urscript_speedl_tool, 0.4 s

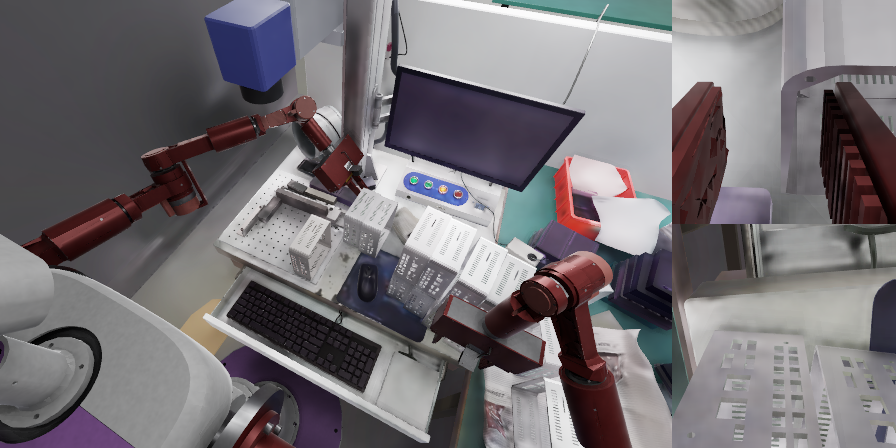R 260 662 147, -2 100 0, -87 -2 50, 92. L 82 687 611, 62 70 -34, -48 0 -88, 23. Camera 789, 0 81 58, 100 0 0

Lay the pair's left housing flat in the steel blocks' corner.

speedl(in_tool([0.000, 0.000, 0.000, 0.00, 0.00, 0.00]), a=5) # right
rq_move(0) # right
speedl(in_tool([0.005, 0.002, 0.030, 0.00, 0.00, 0.00]), a=5) # left
rq_move(255) # left
